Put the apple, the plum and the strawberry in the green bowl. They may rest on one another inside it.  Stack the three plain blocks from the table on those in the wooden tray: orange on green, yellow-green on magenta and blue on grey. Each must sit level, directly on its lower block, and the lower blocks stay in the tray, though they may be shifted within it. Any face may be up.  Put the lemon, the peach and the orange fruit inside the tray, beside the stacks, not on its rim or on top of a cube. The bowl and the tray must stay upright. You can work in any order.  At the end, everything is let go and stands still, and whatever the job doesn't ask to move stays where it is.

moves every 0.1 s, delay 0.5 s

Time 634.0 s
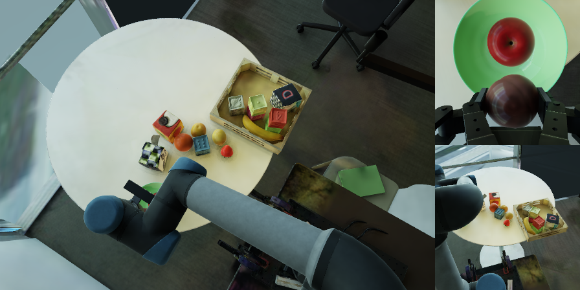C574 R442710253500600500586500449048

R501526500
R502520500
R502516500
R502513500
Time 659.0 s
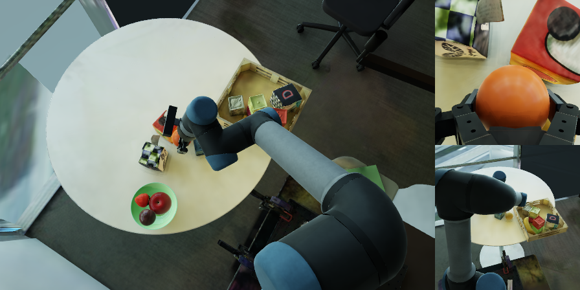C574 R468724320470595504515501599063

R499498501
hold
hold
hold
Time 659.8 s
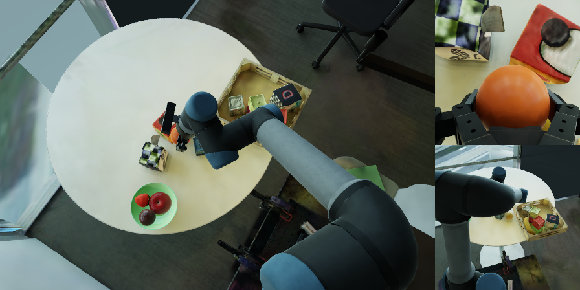C574 R468718320470595504515500599063

R538500550492520490490
R556499566488527486490
R573497579486533482490
R590494585483538480490
R604490587482542478490
R584492565486533482490
R591488561486534481490
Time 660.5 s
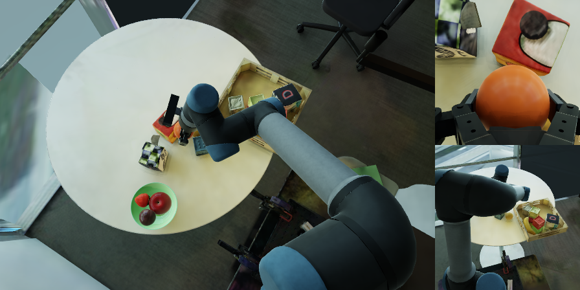C574 R472717327474596504523502597062

R597485555485534481490
R605482552485535480490
R608480546484534480490
R603480538486531481490
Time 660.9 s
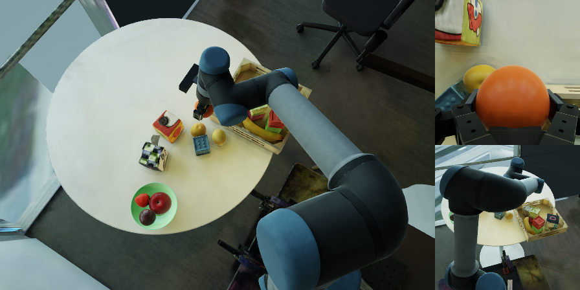C574 R491715347489599497551508585062

R589482528487526484490
R567487519490520487490
R544493511493513492490
R526497505496508495490
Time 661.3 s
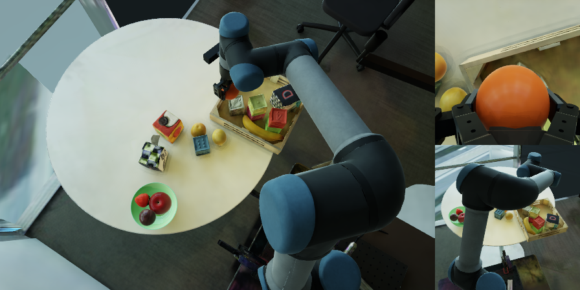C574 R514711361502599487574507566062

R514501502497504497490
R507503501498502498490
R504504500
R503505500
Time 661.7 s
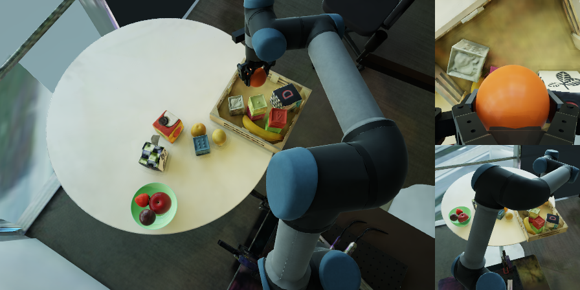C574 R535705369511596475588502547062

R502504500
R501503499
R500502500
hold
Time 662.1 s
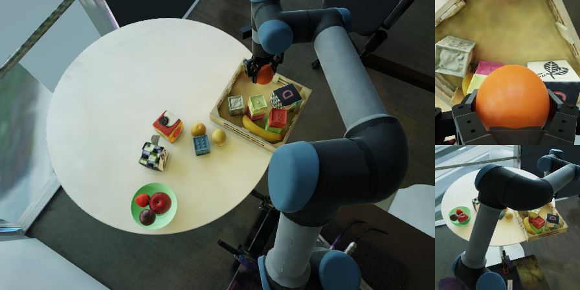C574 R540704370513595473590500543062

hold
hold
hold
hold
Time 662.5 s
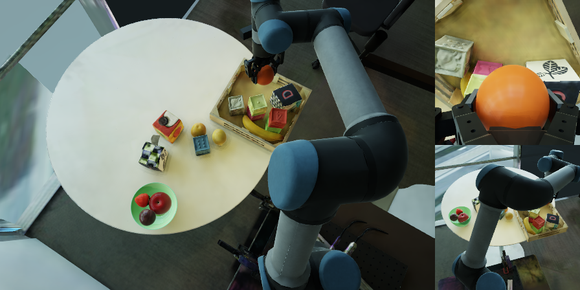C574 R540705370514595472590500543062

R499505500
R500511500
R500517500
R500522499
R500525499
R500526498
R500527498
R500527498
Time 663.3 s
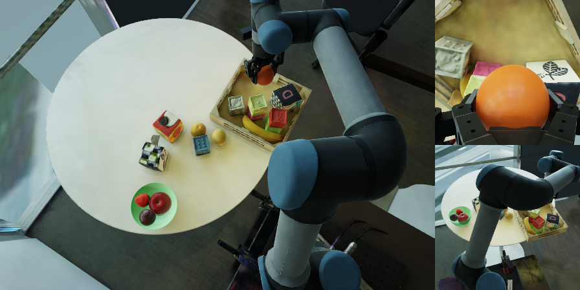C574 R540706370514595472590500543062

R500527498
R500527498
R500527498
R500527498
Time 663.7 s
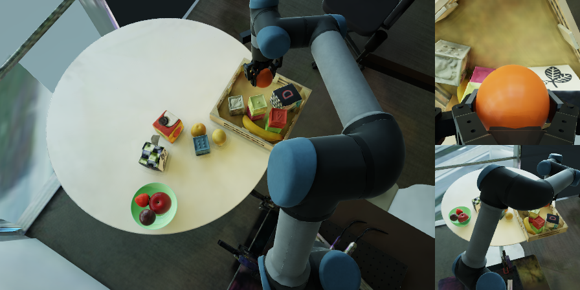C574 R540711370514595472590500543062

R500527498
R500527498
R500527498
R500527498
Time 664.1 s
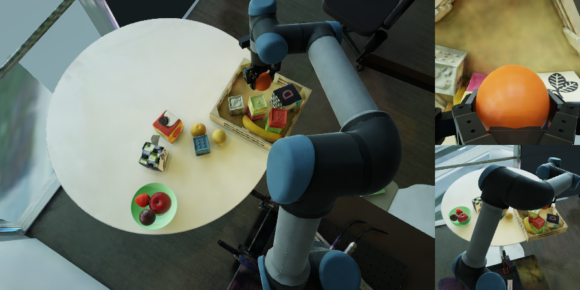C574 R540717370514595472590500543062

R500527498
R500527498
R500523498
R500521498
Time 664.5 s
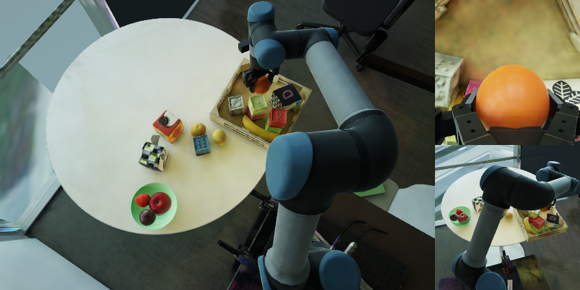C574 R540723370514595472590500543062

R500519498
R500515498
R500511498
R500507498500500500514
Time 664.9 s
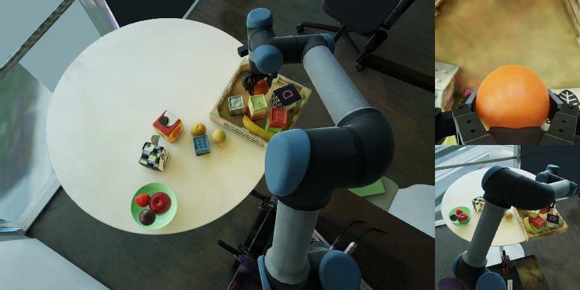C574 R540729370514595472590500543062

R500505498500500500514
R500503498500500500514
R500501499500500500514
R500494499500500500509
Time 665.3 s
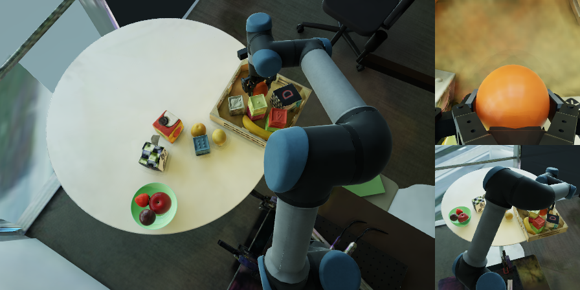C574 R540733370514595472590500543062

R499487500
R499481500
R499475501
R499471502
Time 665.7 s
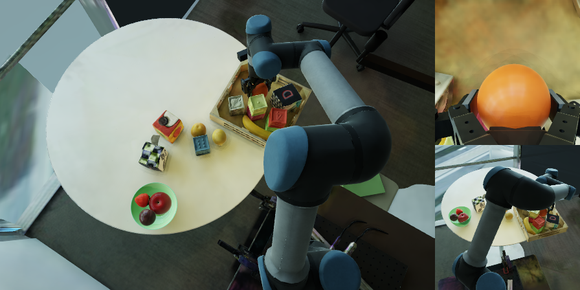C574 R540734370514595472590500543072

R499469502
R499468503
R499473503
R499472503
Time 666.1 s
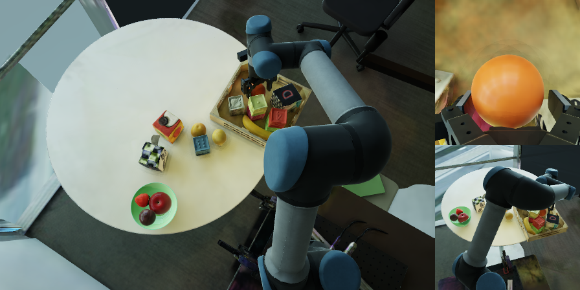C574 R540734369514595471590500543076

R499472503
R499476502
R499480502
R499485502
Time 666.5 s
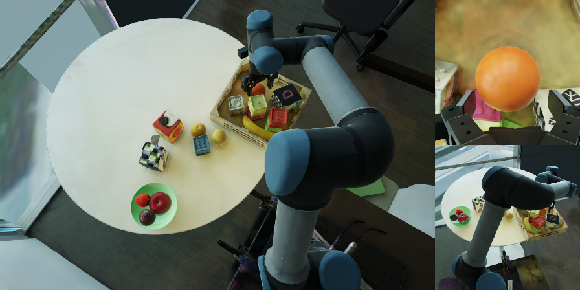C574 R540728369514595471590500543076

R499488502
R499490503
R499491502
R500494502
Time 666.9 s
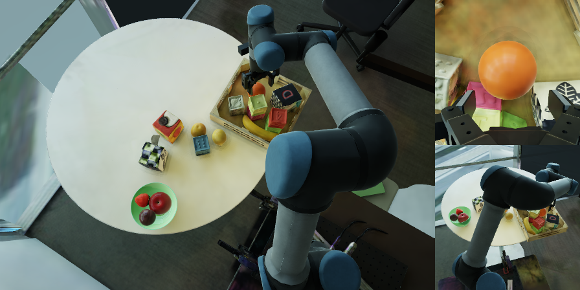C574 R540724369514595471590500543076

R500496501
hold
hold
hold
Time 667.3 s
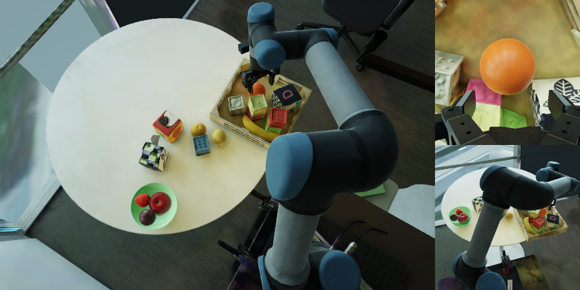C574 R540722369514595471590500543076

R500502500
R500502500
R500502500
R500502500
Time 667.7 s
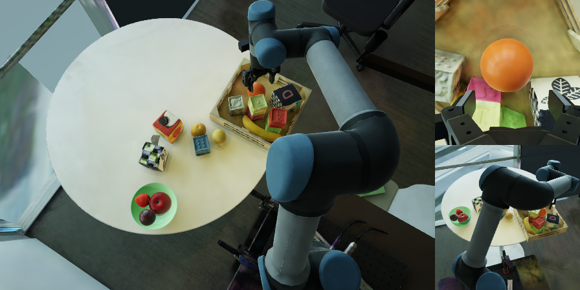C574 R540720370514595472590500543076

R500502500
R500502500
R500502500
R491503497501499501500
R467505488504497502500
R433507473508494503500
R398508453513491506500
R372507432517488508500
R394504440514490507500
R390503427515489509500
R394502419514489510500
R419501434511492508500
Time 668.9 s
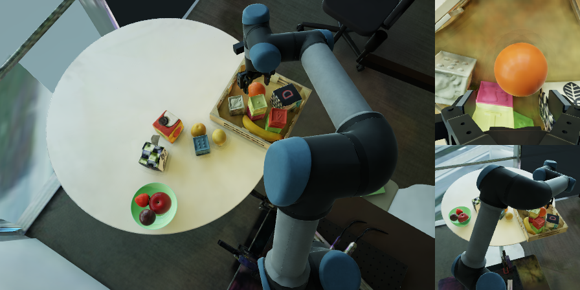C574 R533722367513596475589499545076

R426500433510492509500
R444499445508494507500
R462498460505495505500
R477498474503497504500
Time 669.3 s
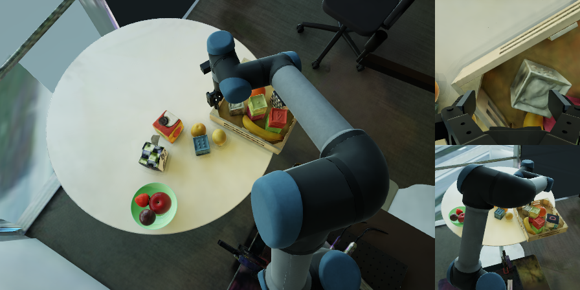C574 R505724353509599489585499552076

R488497485502498502500
R495497492
R498497495
R499497497
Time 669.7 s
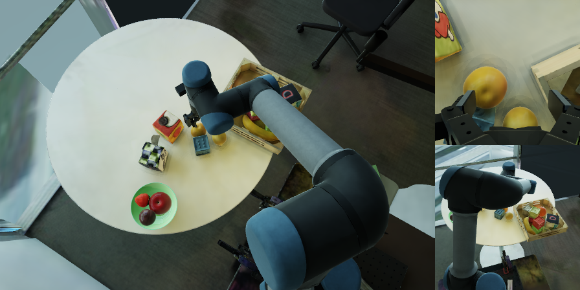C574 R486725337502600498581499558076

R500498498
hold
hold
hold
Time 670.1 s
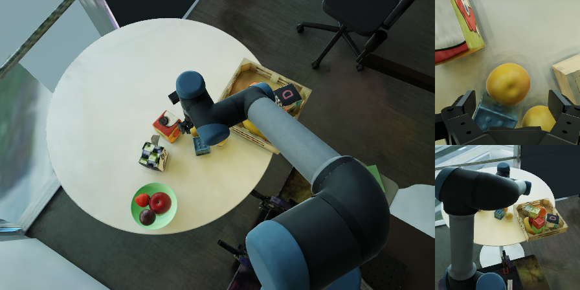C574 R482725333500600499580500560076

hold
hold
R500506501500500500494
R500512501500500500494
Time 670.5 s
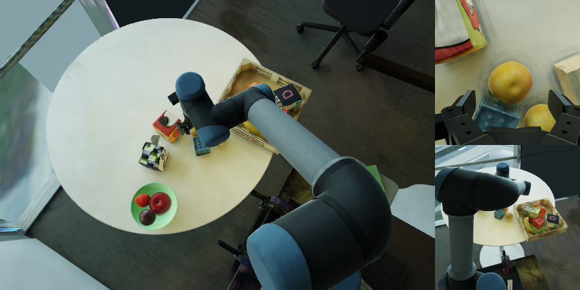C574 R482724332500600500580500560076

R500518501500500500494
R500524500
R500527500
R500528500
R500529500
R500529500
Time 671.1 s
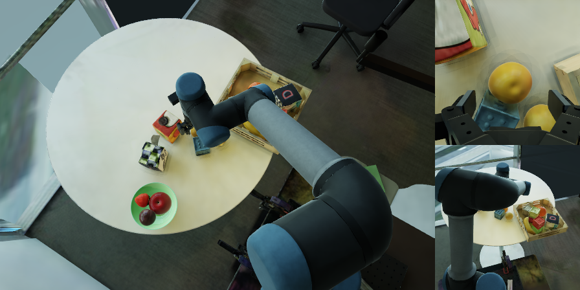C574 R482724332500600501580500560073

R500529500
R500530499
R500526499
R500520499
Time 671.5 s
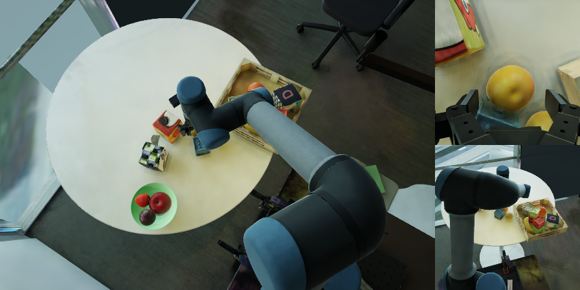C574 R482729332500600501580500560070

R500514499
R501510499
R501507499
R501504499
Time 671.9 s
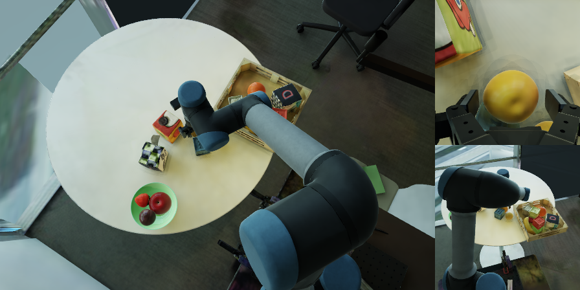C574 R481735333500600501580500560070

R500500499
R500498499499500500460
R500497500499500500460
R500497500500500500460
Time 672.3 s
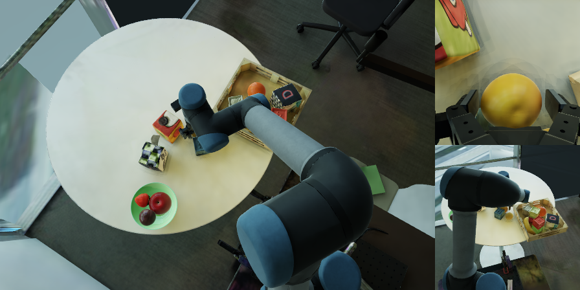C574 R481738333500600501580500560070

R500497501
R500497501500500500460
R500497501500500500460
R500497501500500500460
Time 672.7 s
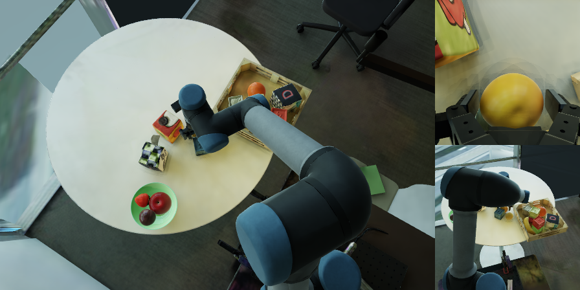C574 R482739332500600500580500560069

R500497501500500500460
R500497501
R500497501
R500497501
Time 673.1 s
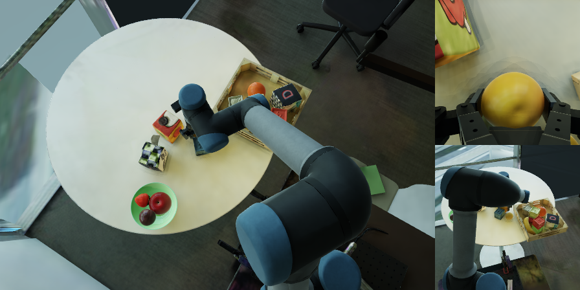C574 R482739332500600500580500560055

R500497501
R500491501
R500485501
R500480501
R500476501
R500474501
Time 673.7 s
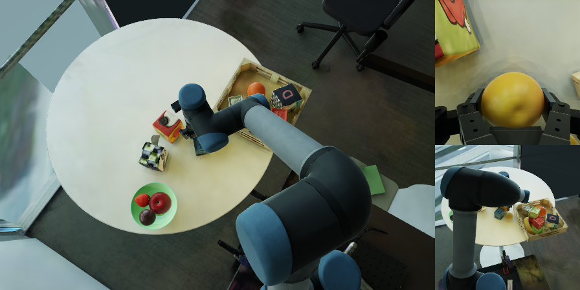C574 R482739332500600499580500560055

R500473501
R500473501
R500473502
R499473502
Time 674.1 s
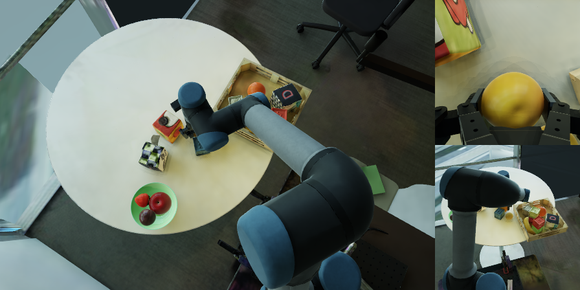C574 R482737332500600499580500560055

R499473502
R500476501
R500482501
R500487501
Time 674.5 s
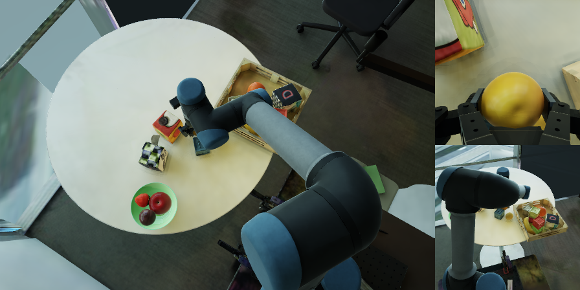C574 R482731332500600499580500560055

R500492501
R500494501
R500496501
R500497501
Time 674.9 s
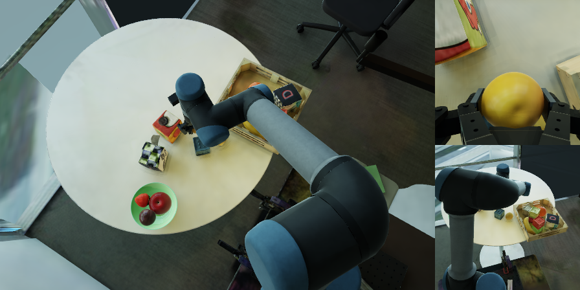C574 R482725332500600499580500560055

R500497501
R500498501
hold
hold
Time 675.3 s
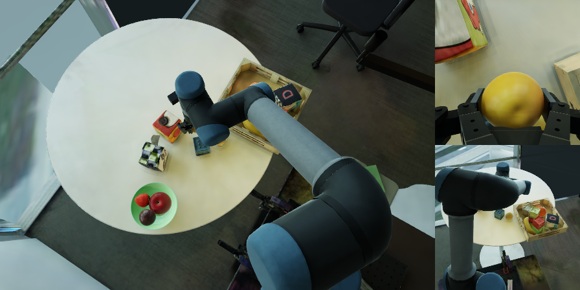C574 R482723332500600499580500560055

hold
hold
hold
R504500507
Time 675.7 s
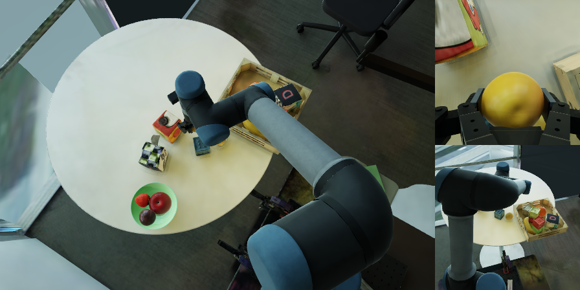C574 R482723332500600500580500560055

R515499527500497500490
R533498553500494500490
R555498581500491500490
R577498602499489500490
R566499584499491499490
R578500588499490499490
R584500585499489499490
R586501580499489500490
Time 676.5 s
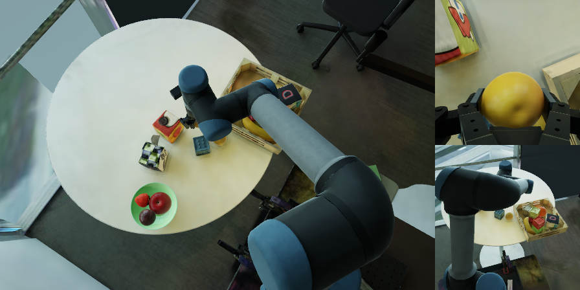C574 R485721338500600501579500562055

R575502566499491500490
R554503544499494500490
R533505526499496500490
R517505512
